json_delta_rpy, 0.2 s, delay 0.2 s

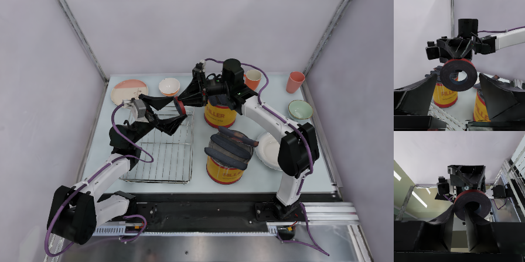R 294 76 382, -14 99 0, -3 -1 -100, 21. L 278 96 361, 46 -79 40, -87 -50 1, 86. Camera -176 11 953, 52 2 -86, 0 -100 -2

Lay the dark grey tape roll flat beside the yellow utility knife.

{"right": {"grip": 0.07}, "left": {"position": {"x": 0.1, "y": 0.6, "z": 0.1}, "rotation": {"roll": 0.0, "pitch": 0.1, "yaw": 0.2}, "grip": 0.64}}
